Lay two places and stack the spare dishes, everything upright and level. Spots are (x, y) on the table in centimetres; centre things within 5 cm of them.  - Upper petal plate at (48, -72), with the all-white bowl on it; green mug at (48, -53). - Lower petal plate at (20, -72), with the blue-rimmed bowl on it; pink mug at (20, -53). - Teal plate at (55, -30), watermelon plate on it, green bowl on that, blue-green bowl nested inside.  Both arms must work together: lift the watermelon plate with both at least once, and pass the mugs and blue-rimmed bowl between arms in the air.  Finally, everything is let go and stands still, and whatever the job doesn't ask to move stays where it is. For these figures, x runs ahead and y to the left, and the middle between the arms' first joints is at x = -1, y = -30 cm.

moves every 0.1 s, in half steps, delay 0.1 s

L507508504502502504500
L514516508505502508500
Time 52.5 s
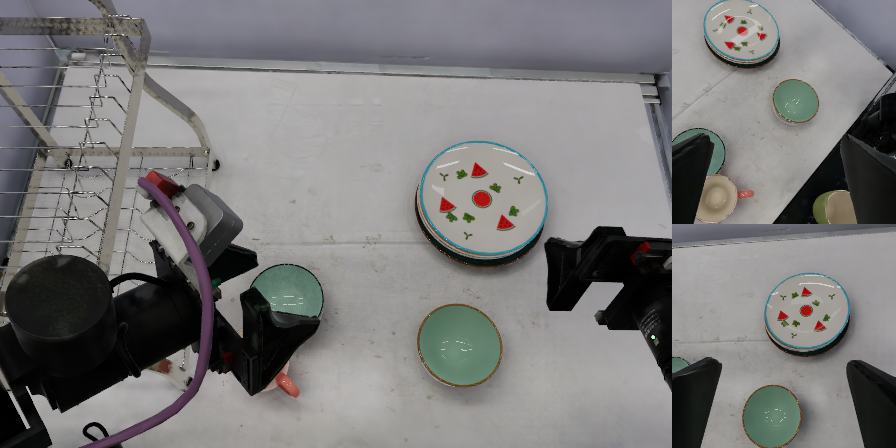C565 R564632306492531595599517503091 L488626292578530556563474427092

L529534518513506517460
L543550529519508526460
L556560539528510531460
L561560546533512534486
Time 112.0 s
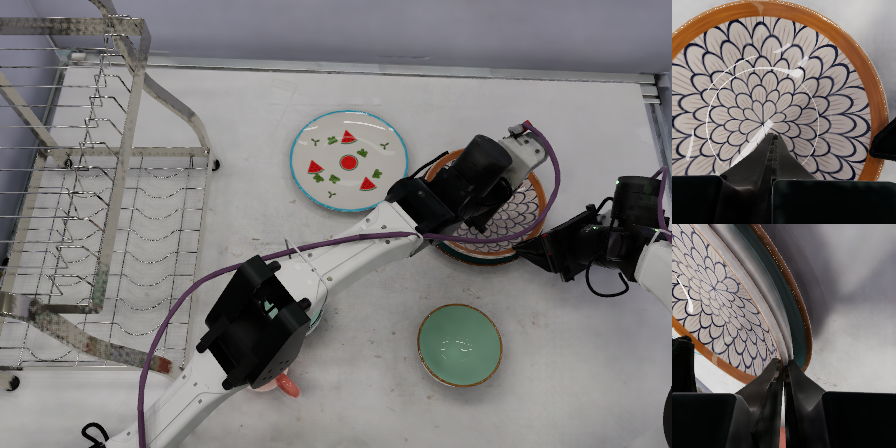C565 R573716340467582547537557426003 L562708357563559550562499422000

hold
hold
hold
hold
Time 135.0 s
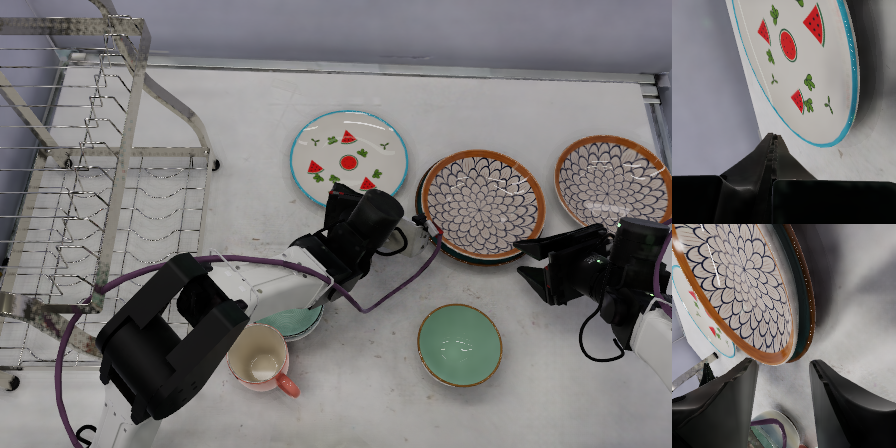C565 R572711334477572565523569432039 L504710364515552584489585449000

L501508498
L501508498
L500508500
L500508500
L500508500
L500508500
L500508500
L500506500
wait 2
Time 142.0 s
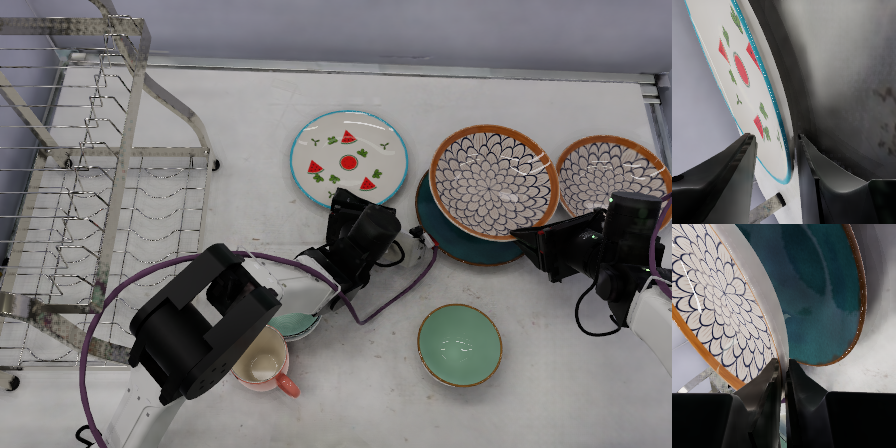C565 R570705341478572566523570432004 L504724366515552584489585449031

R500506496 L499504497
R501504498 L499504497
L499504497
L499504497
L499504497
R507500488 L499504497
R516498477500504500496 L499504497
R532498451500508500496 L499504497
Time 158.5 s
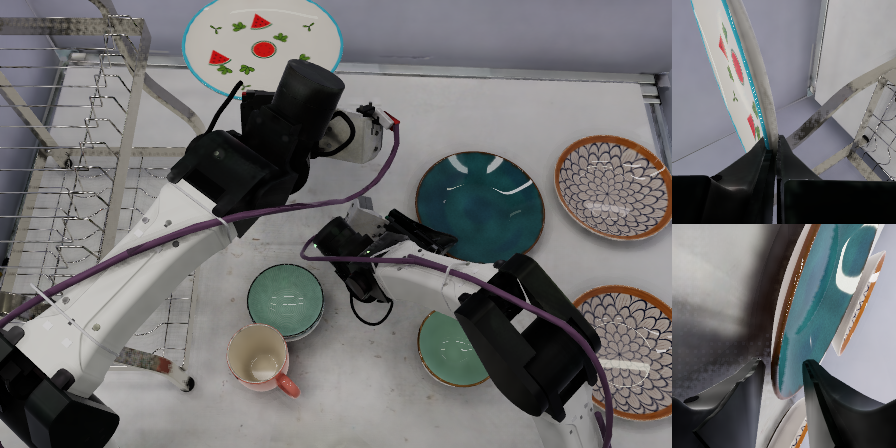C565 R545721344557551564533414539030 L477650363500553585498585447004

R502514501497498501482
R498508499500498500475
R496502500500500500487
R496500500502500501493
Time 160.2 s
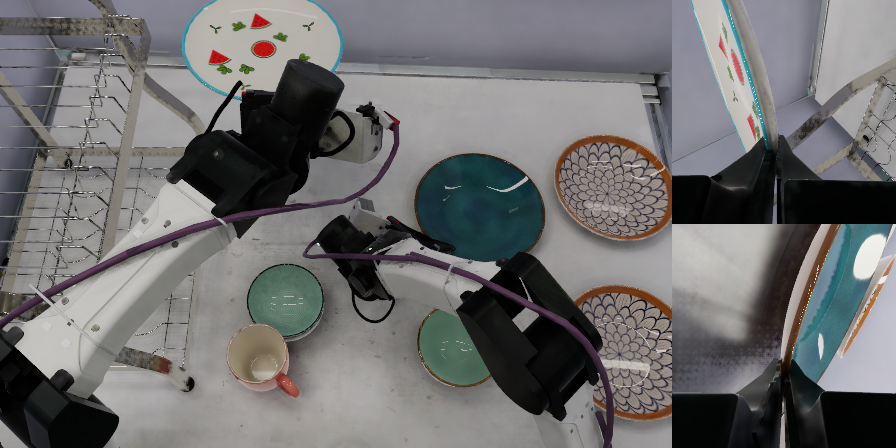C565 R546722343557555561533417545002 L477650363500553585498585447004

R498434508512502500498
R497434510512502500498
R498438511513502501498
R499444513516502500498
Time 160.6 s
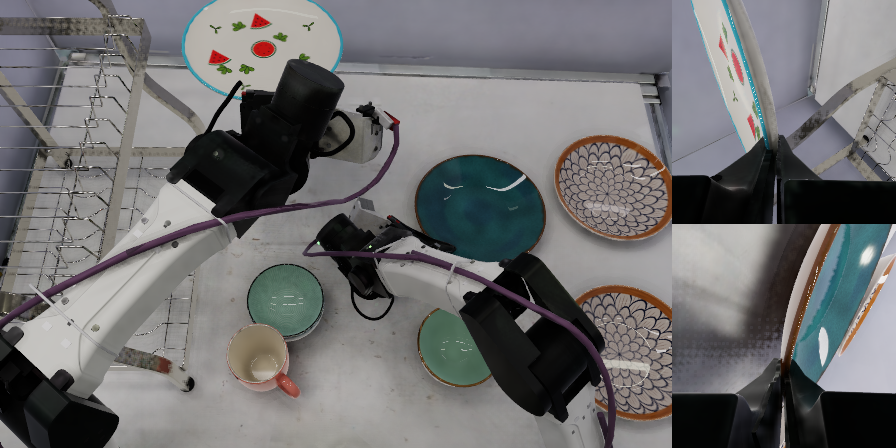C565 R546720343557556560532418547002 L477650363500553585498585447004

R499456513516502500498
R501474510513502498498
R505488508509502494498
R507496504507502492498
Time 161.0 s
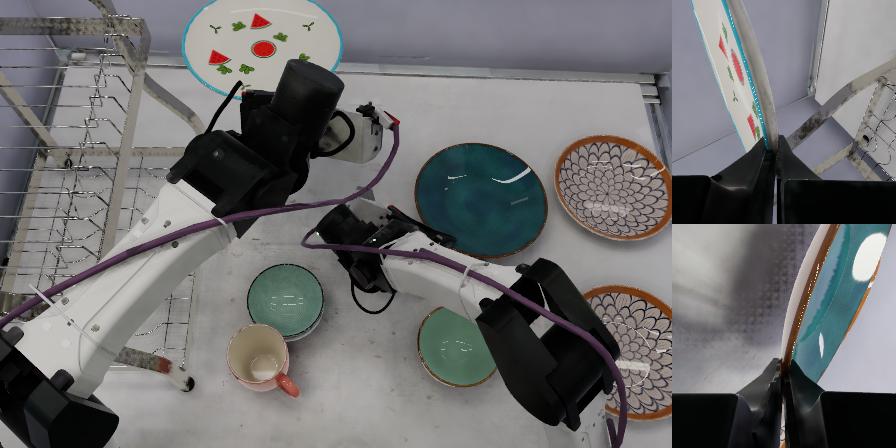C565 R545714344555556562535417544002 L477650363500553585498585447004

R505498503506502494498
R505500503505502496498
R503504502
R502506501
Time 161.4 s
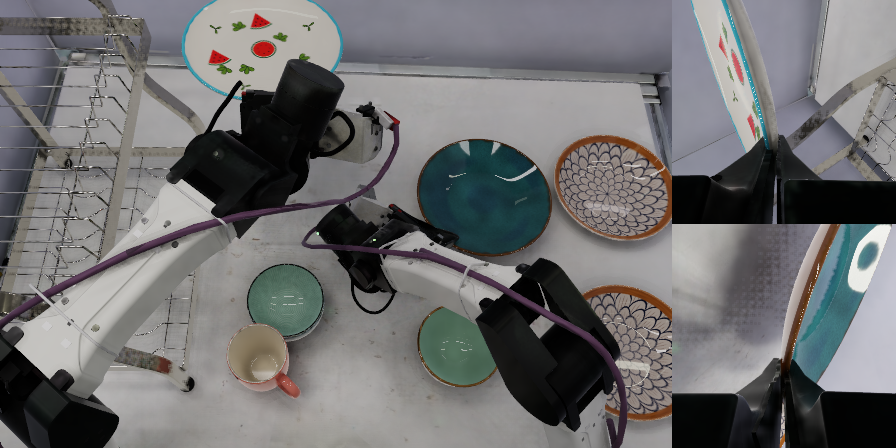C565 R546713344557553563533415541002 L477650363500553585498585447004

R500508500
R500510500
R501510498
R501510498
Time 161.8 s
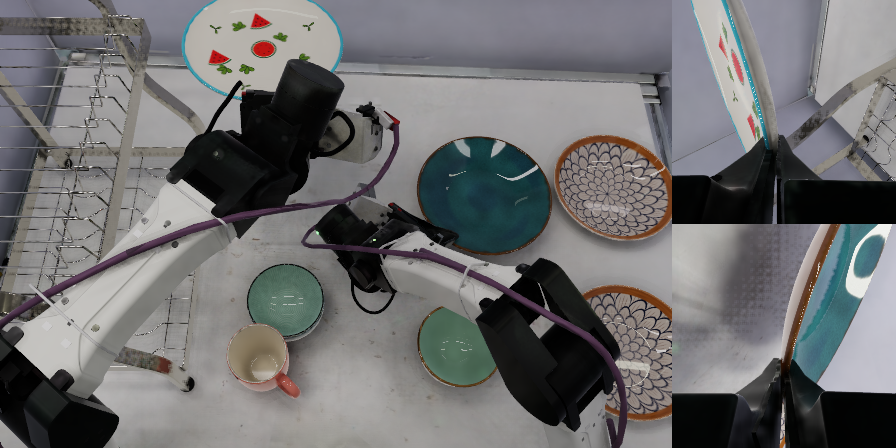C565 R545712345557552564534415540002 L477650363500553585498585447004

R502510497
R502510497
R502510497
R502510497
R502508497
R500508500497494498498
R498506503497490498498
R493500515498478499498
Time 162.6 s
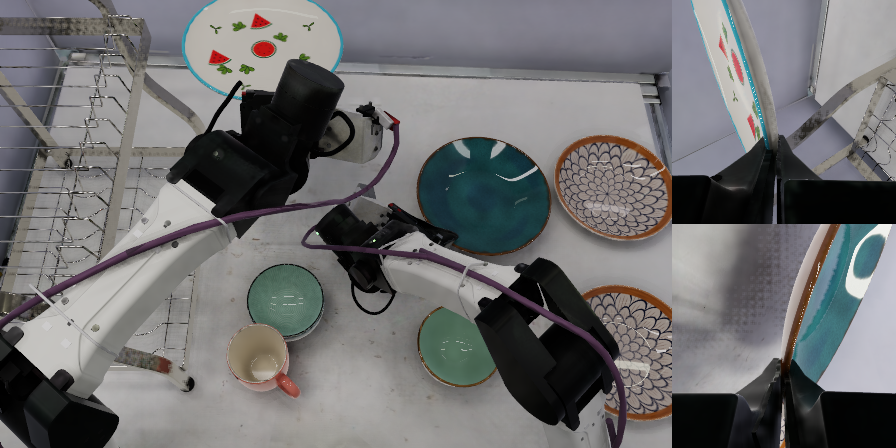C565 R545714345556552564533415540002 L477650363500553585498585447004

R489492526498466499498
R480478541502454501498
R470460554505444508498
R455442571508438514498
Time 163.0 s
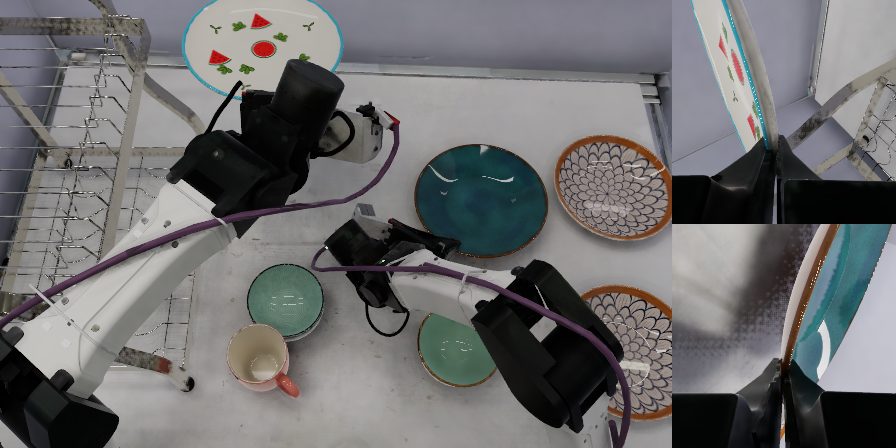C565 R547718344552551568521415548002 L477650363500553585498585447004

R444434581507434519498
R434432586507432519498
R428432588507428519498
R424434580509426520498
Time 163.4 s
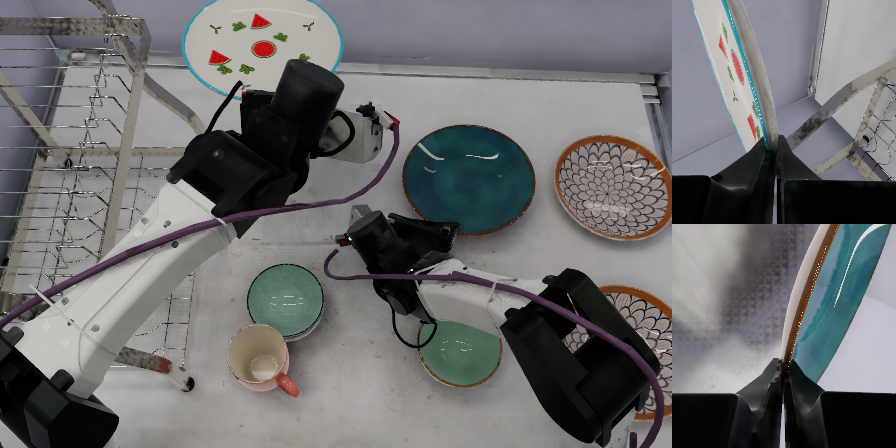C565 R546715351536553577510416554002 L477650363500553585498585447004

R420432575511424521498
R412430564512422523498
R405428557515420525498
R399424551517418526498
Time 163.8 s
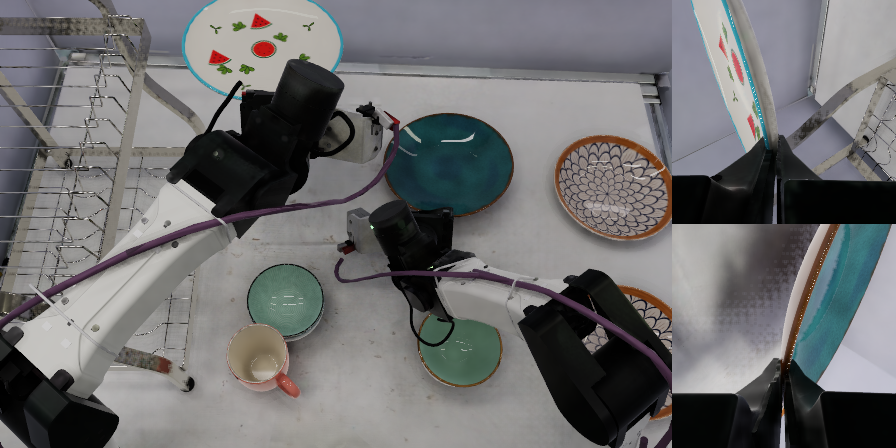C565 R543715357517559579495420560002 L477650363500553585498585447004

R395420546519416530498
R388422547521416531498
R381424543523414532498
R370432545524414533498
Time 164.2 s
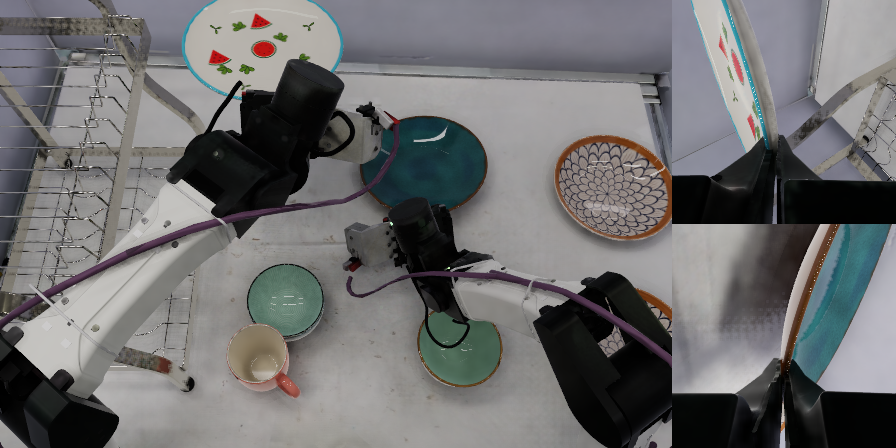C565 R539717358496564577481424562002 L477650363500553585498585447004

R359446541524412533498
R360464535524416533498
R368478533523424532498
R383484527521434531498
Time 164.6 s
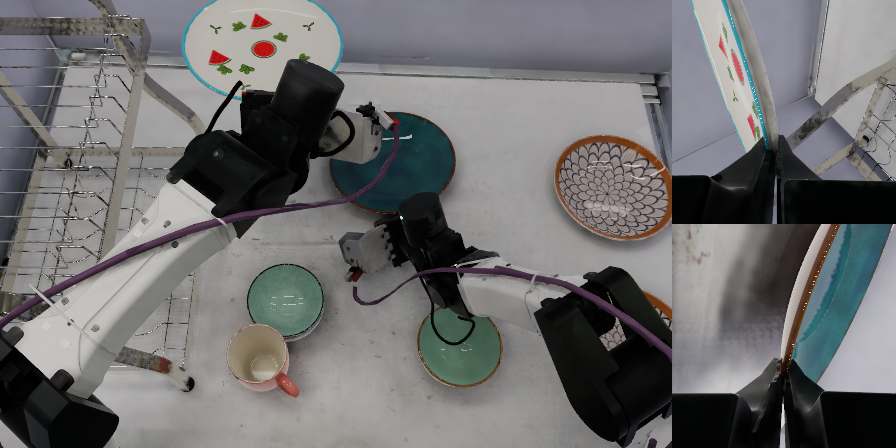C565 R531719362475563574470422556002 L477650363501553585498585447004

R397488520516442528498
R405492510512448526498
R411496505509452524498
R414498499506454520498
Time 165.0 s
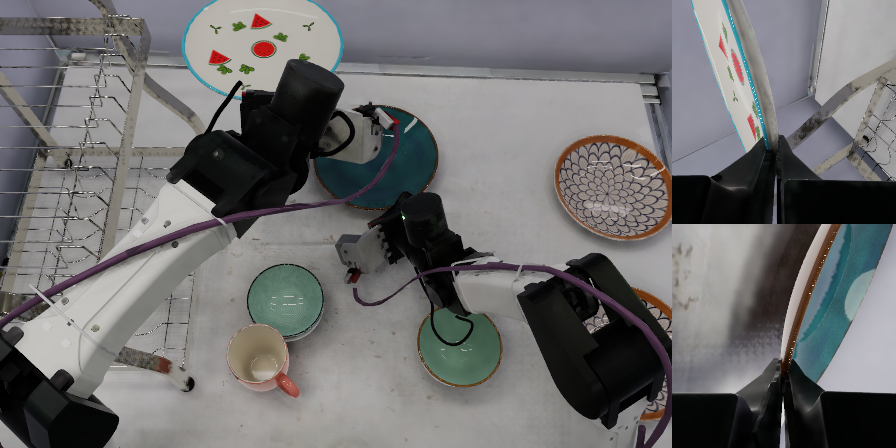C565 R527721365466557575468418548002 L477650363501553585498585447004

R419500495505454519498
R423500493501456517498
R426504491501458517498
R427508489499458518498
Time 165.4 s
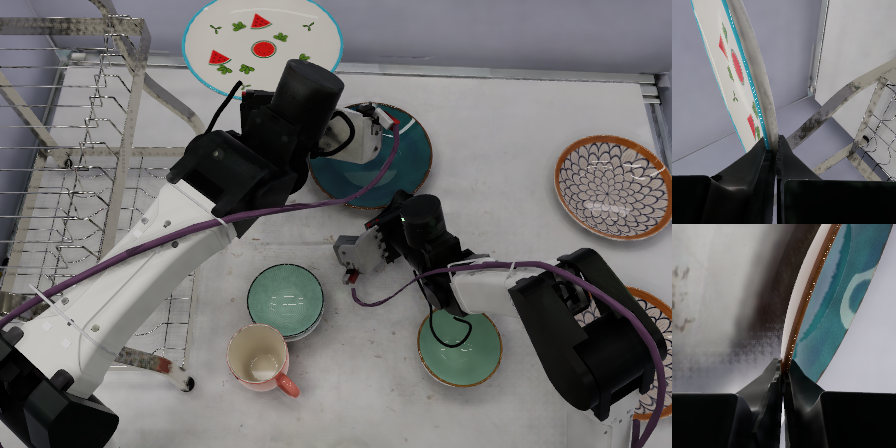C565 R525722366463555575468417545002 L477650363501553585498585447004

R430514488497460517498
R431512486497460517498
R432510485496460514498
R435510484496462514498
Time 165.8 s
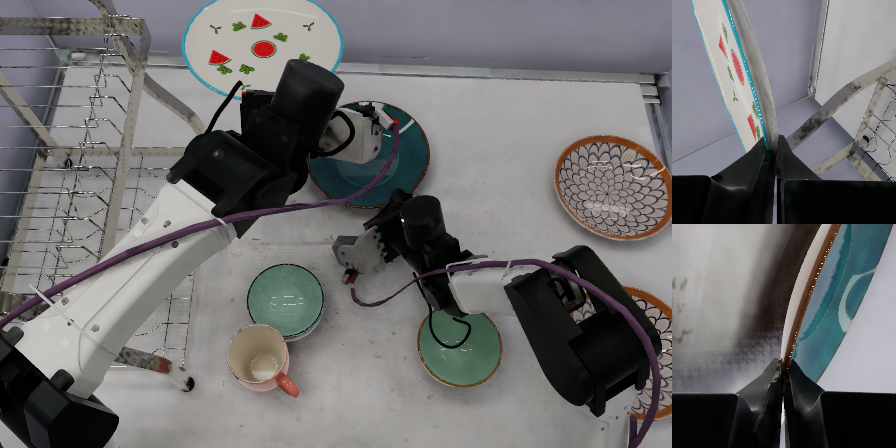C565 R524722367462553576469415543002 L477650363501553585498585447004

R436510482494462513498
R436508482494462513498
R438508483494462513498
R439508482494462513498
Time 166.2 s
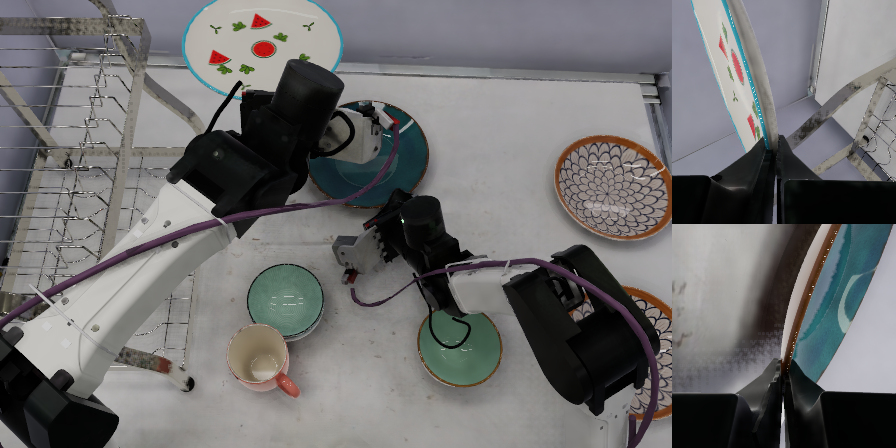C565 R524722367461552576469415543002 L477650363501553585498585447004

R441508481493464512498
R447508480493468512498
R448508478493470512498
R449508476490472513498
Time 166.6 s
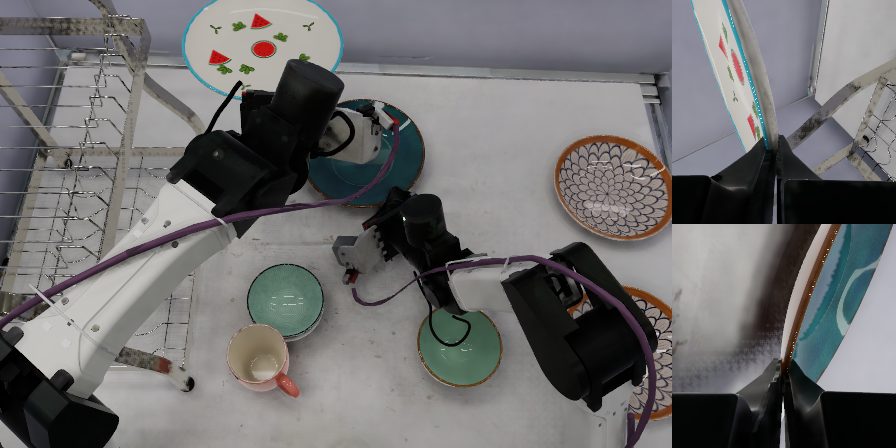C565 R523722368458552575467415541002 L477650363501553585498585447004

R452508475490472513498
R455506478491474511498
R461506479491478511498
R469506481492482509498
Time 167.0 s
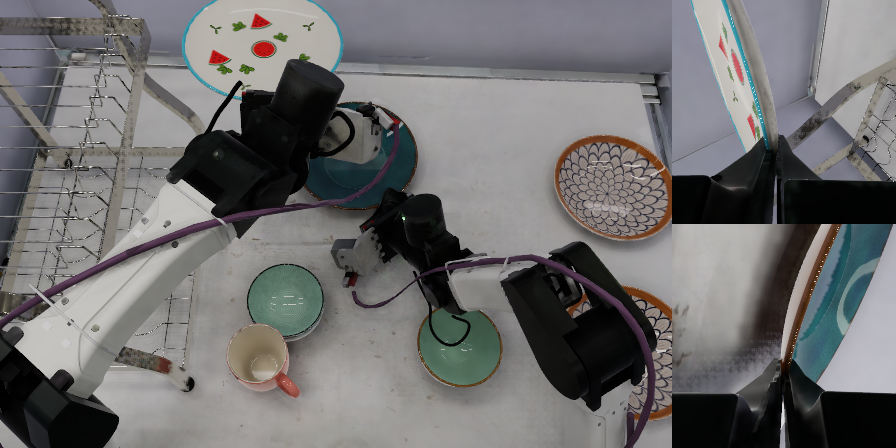C565 R520723367453551572467414540002 L477650363501553585498585447004

R476504486493486508498
R481504489495490504498
R487504490495494504498
R491502492496496502498
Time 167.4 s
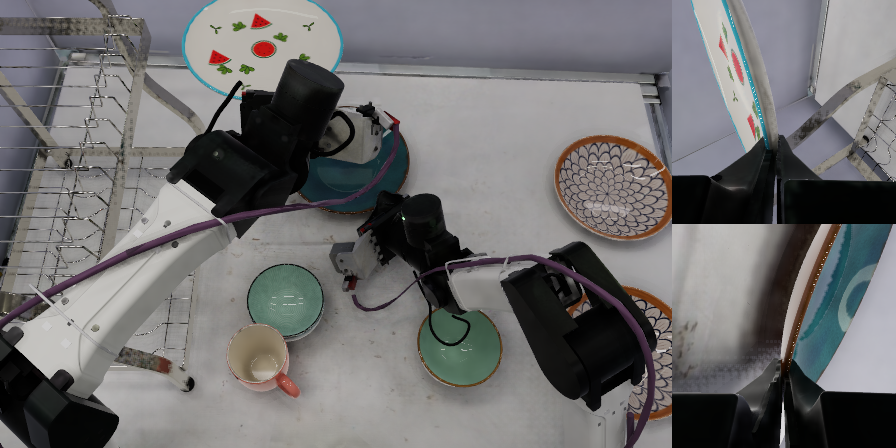C565 R518723366449551569467414540002 L477650363501553585498585447004

R492502493
R492502493
R494502494
R496502495
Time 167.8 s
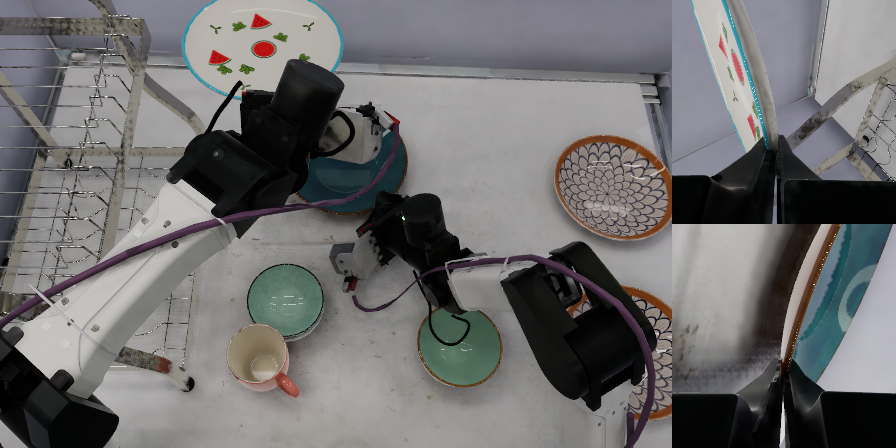C565 R517723366448551568467414539002 L477650363501553585498585447004

R496502495
R498502496
R498502496
R498502496
R498494503500502500535
R500486512503502499535
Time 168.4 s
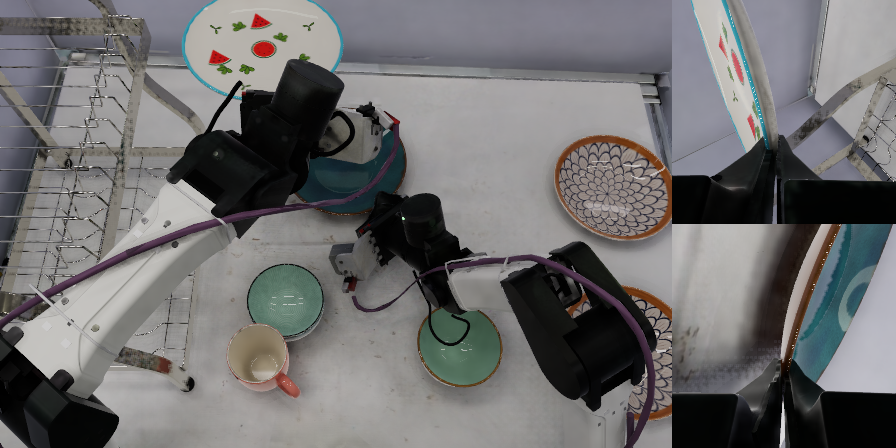C565 R517723366447552567467414539004 L477650363501553585498585447004

R504486512504504498529
R518486520504508498500
R530482516505512496500
R534478509507512497500
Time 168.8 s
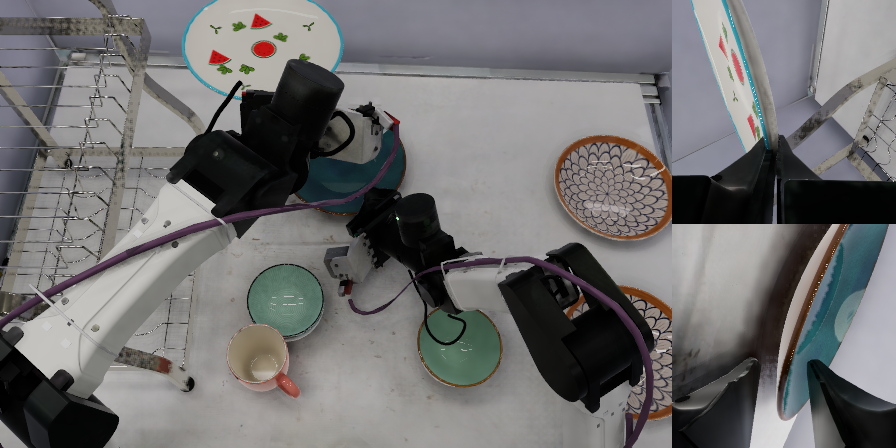C565 R514723365444552565466415539036 L477650363501553585498585447004

R544464496507512497500
R554452484507512497500
R554436465502510497500
R548420459502510497500
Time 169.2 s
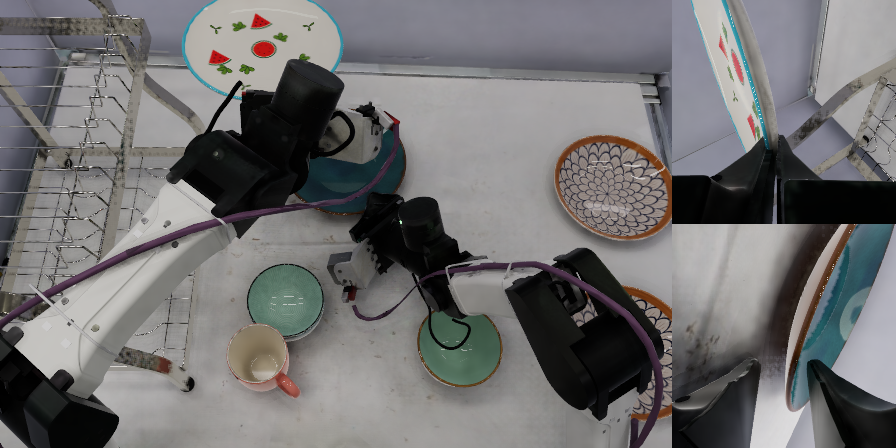C565 R515722360444555562464416542036 L477650363501553585498585447004

R527412455498508496500
R510420448489506496500
R503444453487506494500
R501462449477504491500
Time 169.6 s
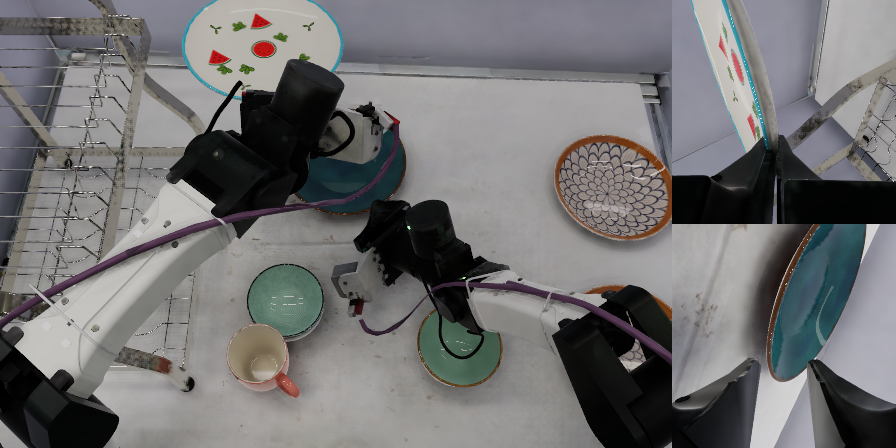C565 R515712351443558557462419545036 L477650363501553585498585447004

R497464451476506490500
R496458460477506491500
R488448458479504492500
R487450452475502492500
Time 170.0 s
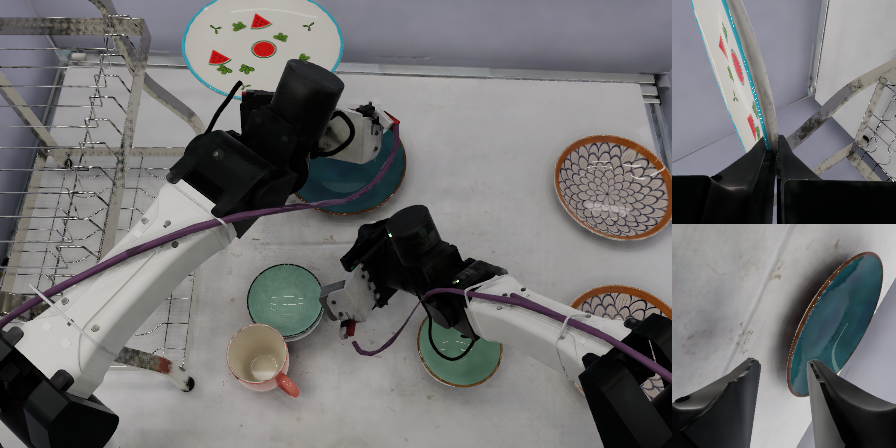C565 R510710339443570544456429555036 L477650363501553585498585447004

R495460466479504492500
R492466460477504491500
R491470453475504492500
R492470463481504493500
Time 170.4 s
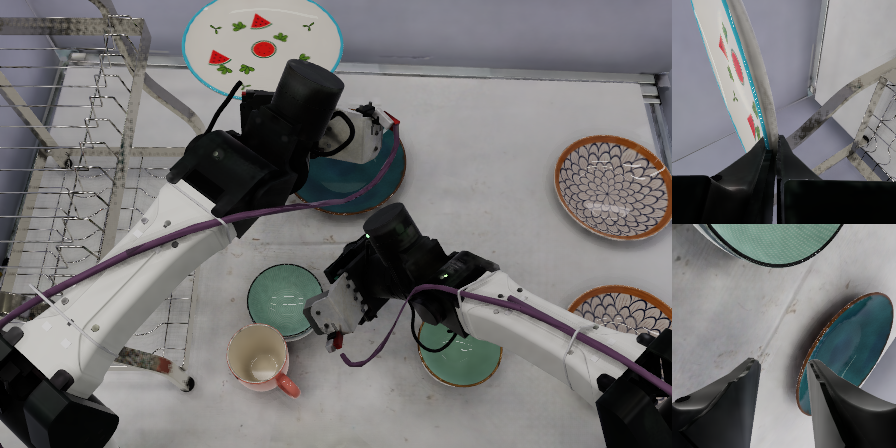C565 R505707329444578529450441563036 L477650363501553585498585447004

R485470458478502494500
R483474455476502493500
R487478464479502492500
R480488460477500491500 L499490497503500499497
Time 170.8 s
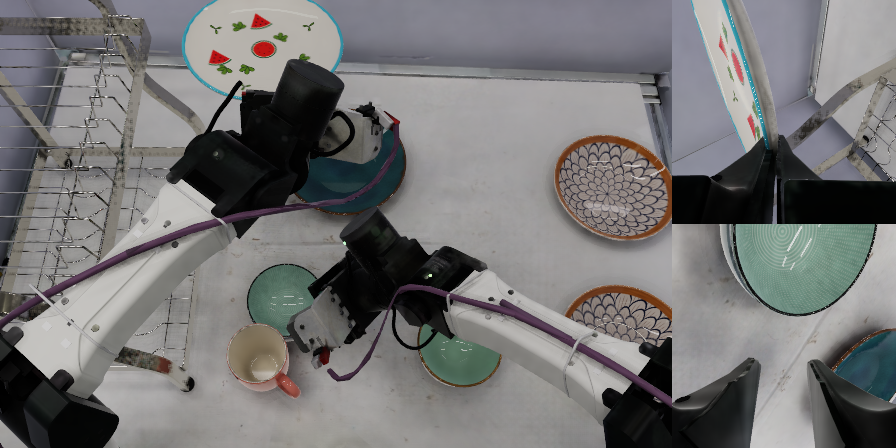C565 R499704319445582515446452569036 L477650363501553585498585447004

R486504461474500489500 L498482496
R487512467475502487500 L496478495504500498497
R489510472478502489500 L491466492507500497497
R493506481484502492500 L490456489509500496497
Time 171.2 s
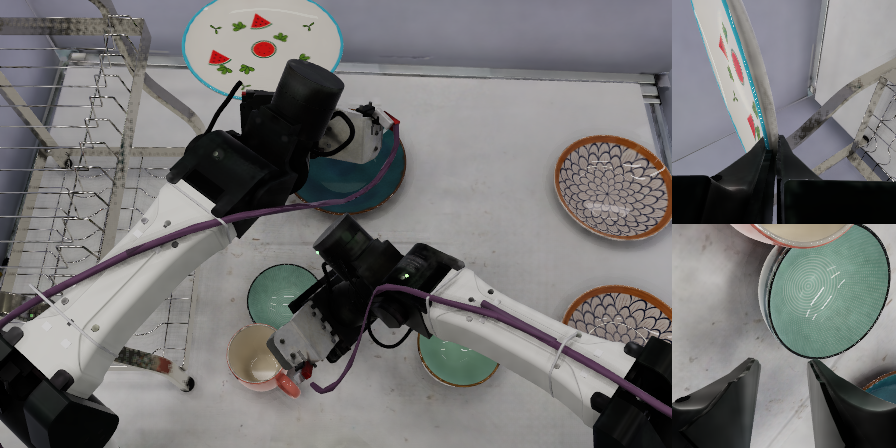C565 R494703309448585499441465573036 L477650363501553585498585447004

R494504491487504494500 L488448488510500495497
R496502500491504495500 L490450489510500495497
R494502506495504497500 L491456492509500496497
R497500512 L496466495508500498497
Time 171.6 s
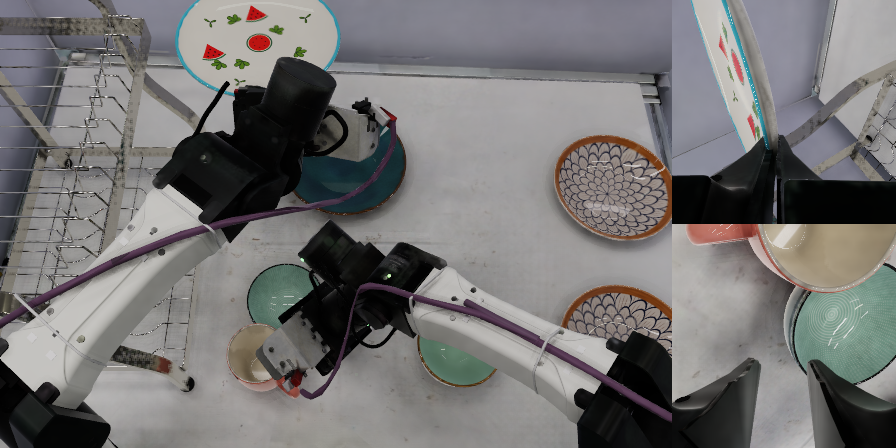C565 R492704303451586489439474575036 L476646361502551586500586449004

R500498516501504498500 L495466497507500500497
R498498520 L495464497508500498497
R496498519501504498500 L493458496508500498497
R494500517 L491454495510500499497
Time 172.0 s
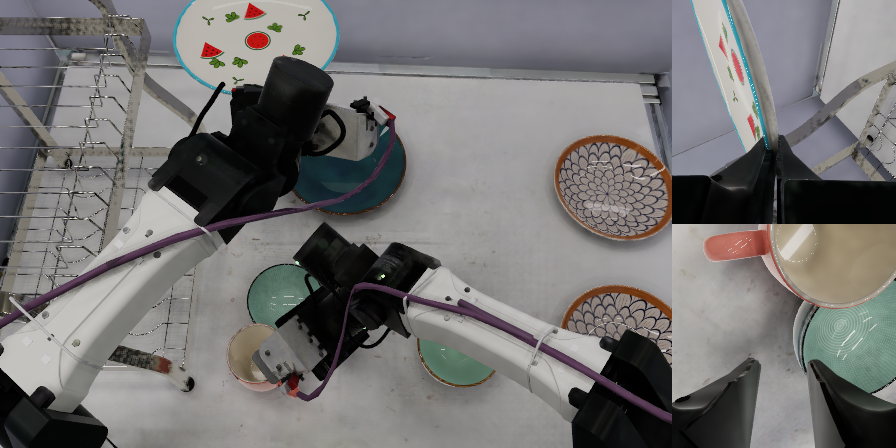C565 R492705301451586485438478575036 L476645361502550586501586450004

R497500521504504498500 L491456495508500498497
R501500526505506499500 L493458496508500498497
R501498529507506500500 L494462499508500498497
R502498532509506501500 L496464500508500498497
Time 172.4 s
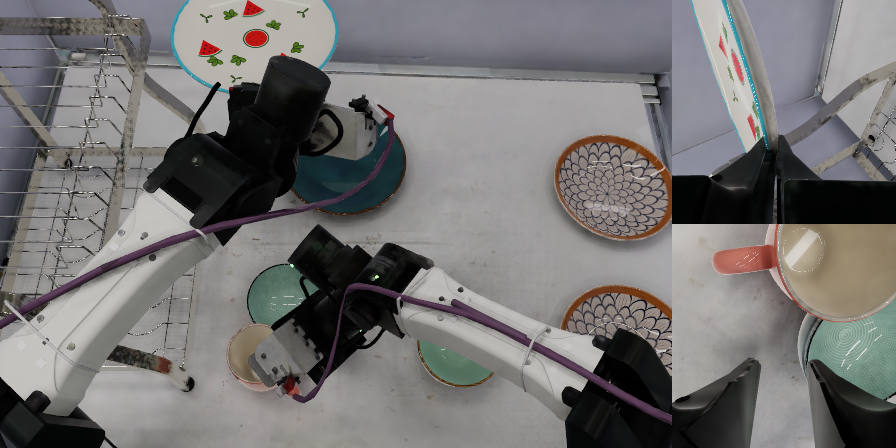C565 R491705299452586482437480575036 L476643361502549587501587451004

R502498532510506499500 L494466499507500500497
R503498534510506499500 L497464498507500500497
R502498532510506499500 L497468498507500500497
R503498530510506499500 L497474498505498499497
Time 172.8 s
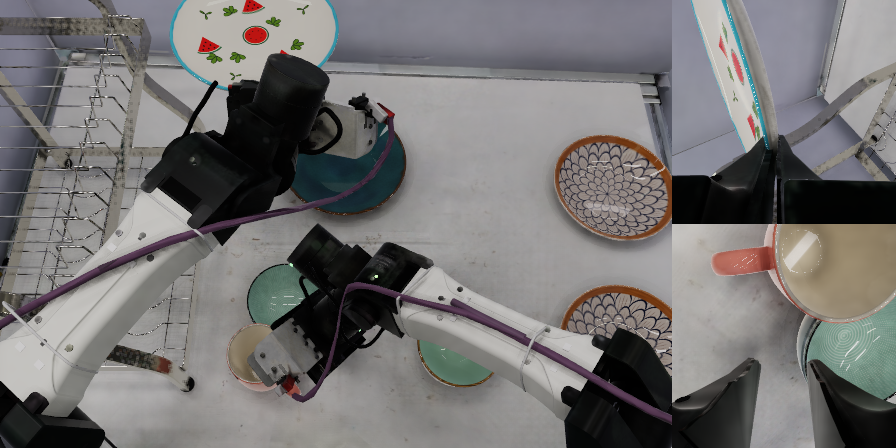C565 R490705299452586482437480575036 L476641361503548588501588452004

R504500524508504498500 L494488499
R502498520507504500500 L496498502
R501498514 L499508502
R499498506 L499510502
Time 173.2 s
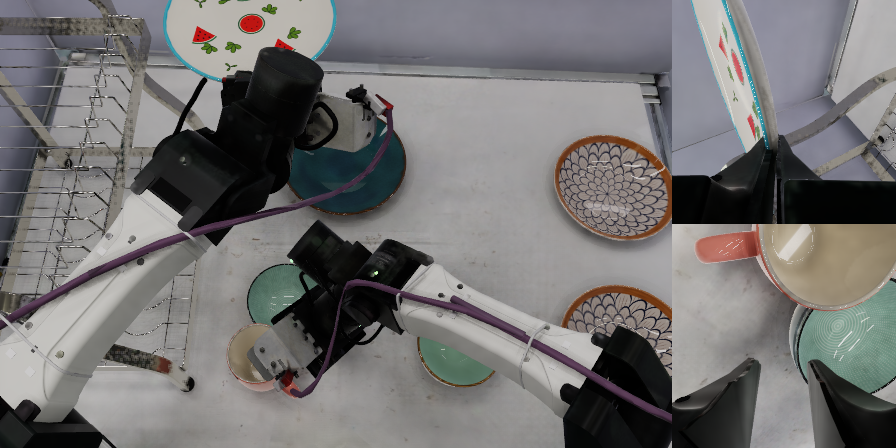C565 R491705302453587486438478575036 L475638360503546589502589454004

L501508503
L501508503
L503508502
L503508502
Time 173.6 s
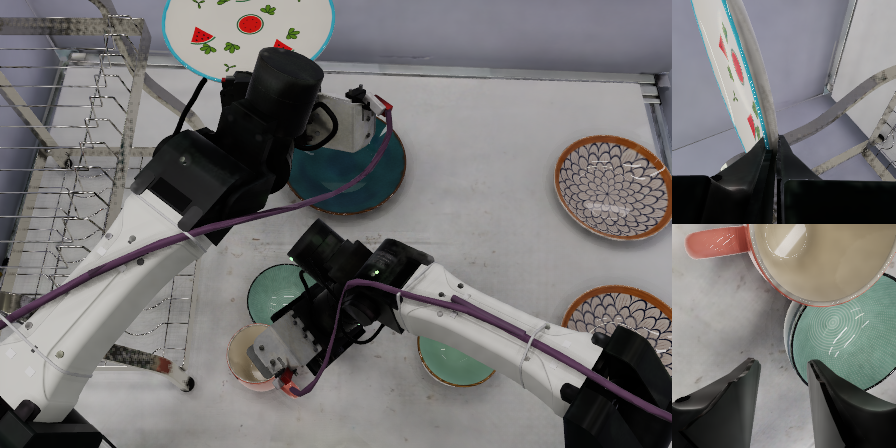C565 R491705303452587487438477575036 L475638360502546589502589454004

L502508504
L502508504
L502506504
L503506502
L503506502
L503506502
L501506503
L501506503
L501506503
R498506499497500501489 L503506502
R495510501497500501489 L503504502
R492516505497500501492
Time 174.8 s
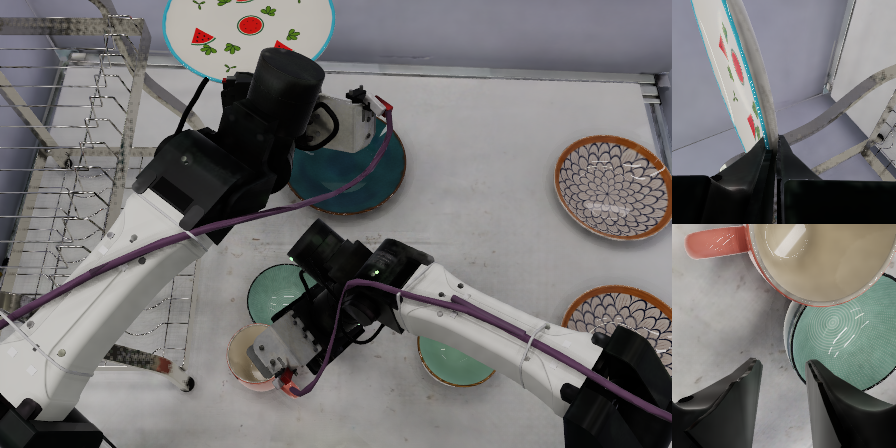C565 R491705303452587487438477575030 L475638360502546589501589454004

R490520505
R489526507
R490524505
R489522507
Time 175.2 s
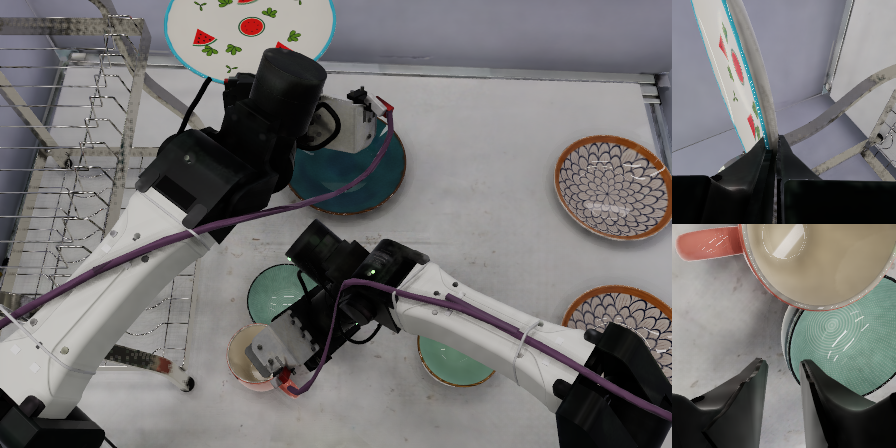C565 R490707304452587487438477575025 L475639361502547588501588453004

R487522506
R490518505
R492514502
R495508501
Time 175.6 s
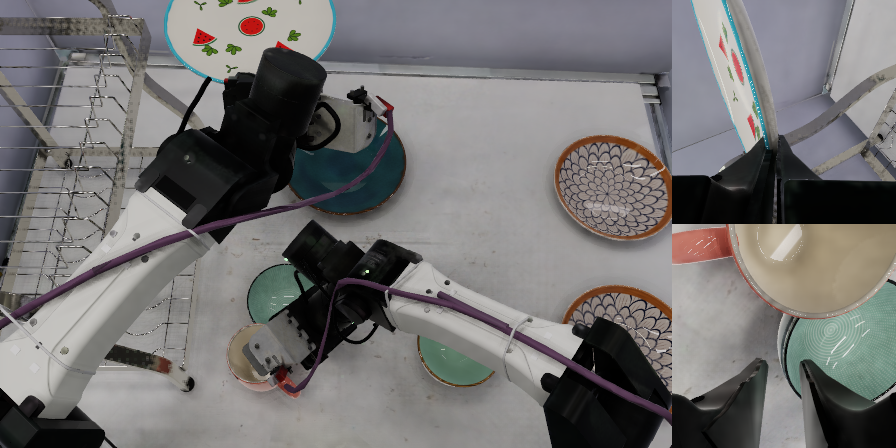C565 R489709304452587487438477575025 L475639361502547588501588453004

R495506501
R496506500
R496506500
R496506500
R497504501
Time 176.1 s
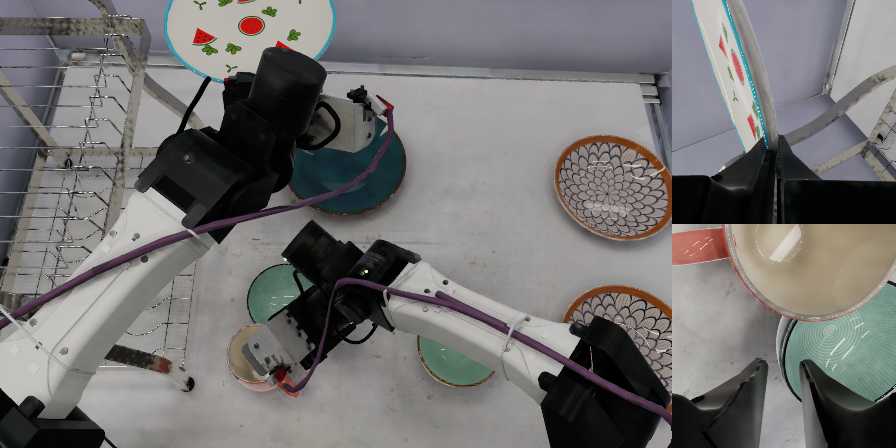C565 R489709305452587487438477576025 L475639361502547588501588453004

hold
hold
hold
R499496502
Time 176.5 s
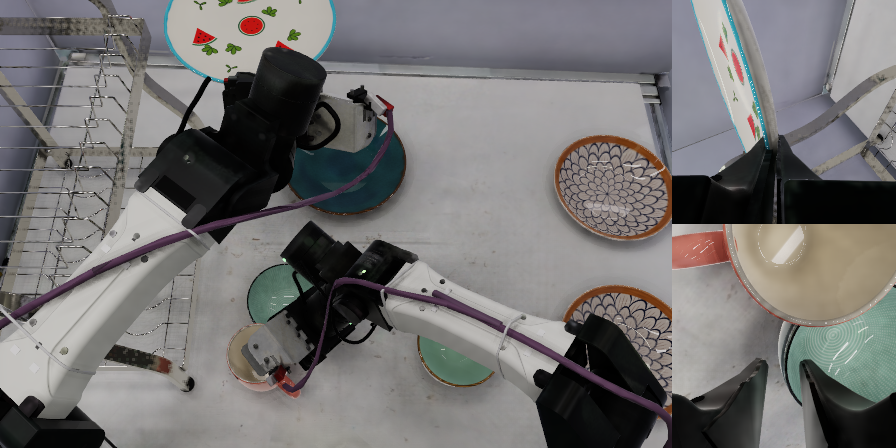C565 R488710304452587486438478576025 L475639361502547588501588453004

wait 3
R499496502
R499494502
R500496500
hold
R504502498501500498486
R504502498501500498486
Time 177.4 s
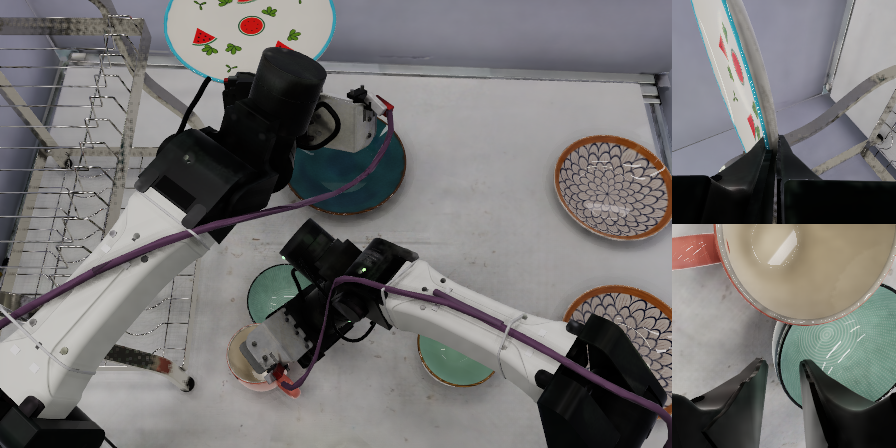C565 R488709305451586487439477576024 L475639361502547588501588453004

R504502498501500498489
R504502498
R504502498
R504502498
R504502498501500498488
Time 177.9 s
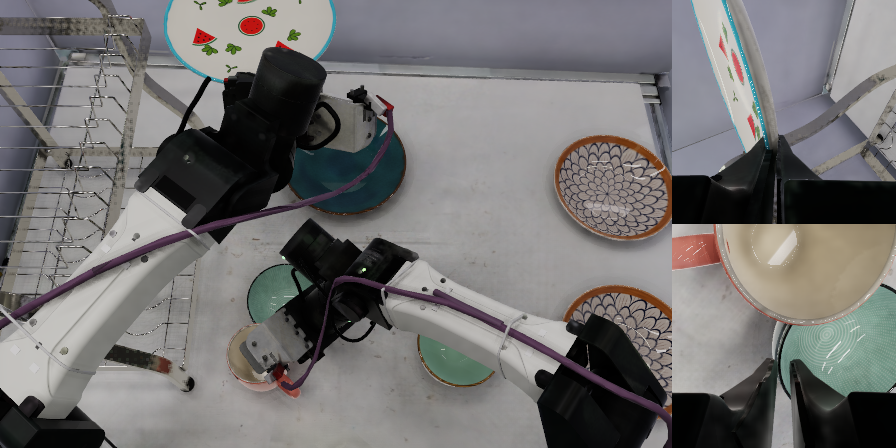C565 R488709305451586487439477576012 L475639361502547588501588453004

R504502498501500498488
R504502498501500498494
R505502499
R504502500
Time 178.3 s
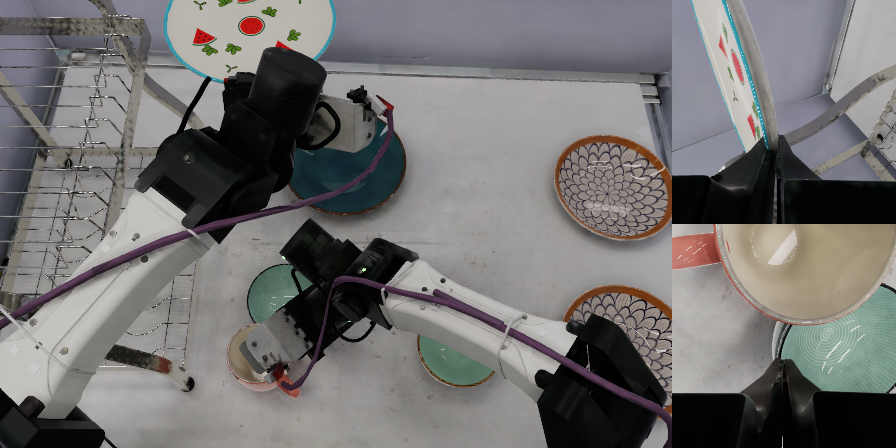C565 R488709305452586487439477576000 L475639361502547588501588453004

R504500500
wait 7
R501500498500500500520
R501500498500500500520
R500500500500500500518
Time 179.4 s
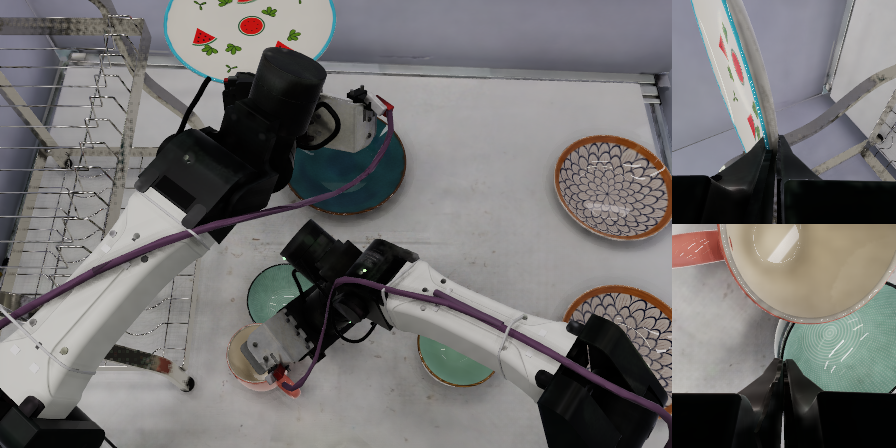C565 R489710305452587487439478576009 L475639361502547588501588453004

R497494501
R496494500
R496494500
R496494500
R496498500
R496502500
R496502500
R496502500
R496502500
R496502500
R496502500499498502492
R496502500499498502492
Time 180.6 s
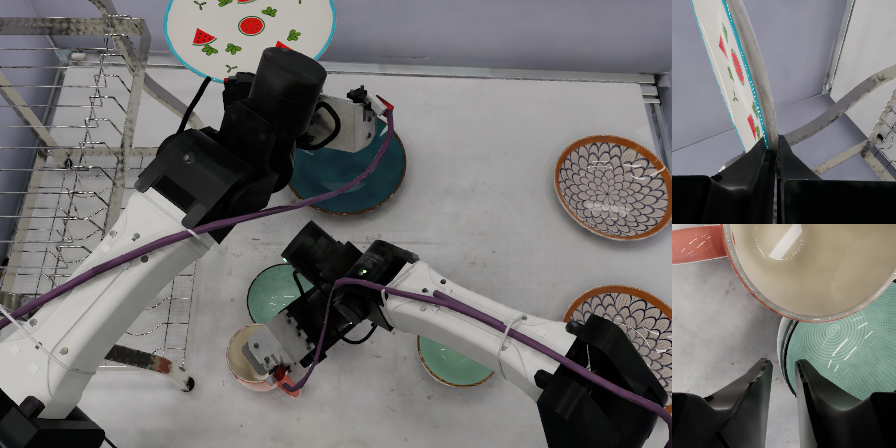C565 R489710305453587487439478576018 L475639361502547588501588453004

R497502498499498502494
R497502498
hold
hold
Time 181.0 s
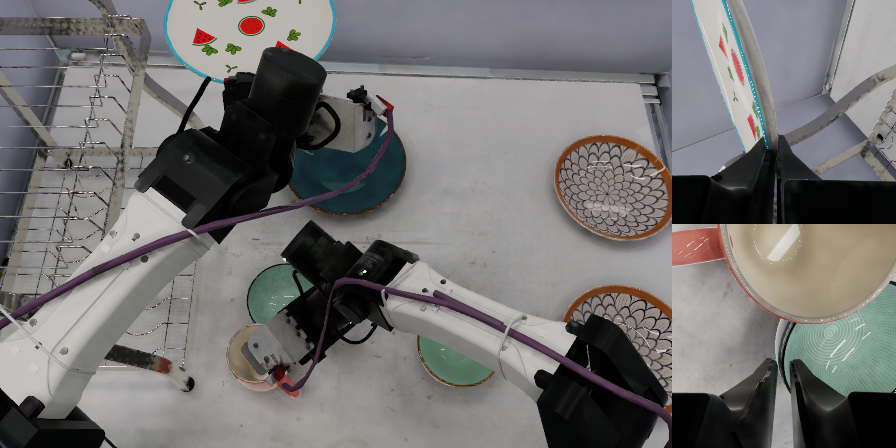C565 R488710305452587487439477576012 L475639361502547588501588453004

R501502498498500499488
R501504498498500499488
R501502498498500499493
hold
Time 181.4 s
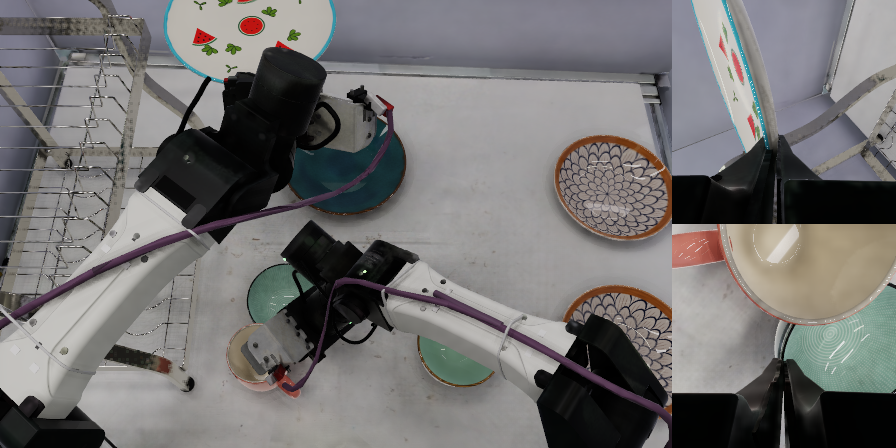C565 R488710305452587487439477576002 L475639361502547588501588453004

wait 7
R501498498
R501494498
R502482501
R502470501
R501458505
R498448511
R494448513
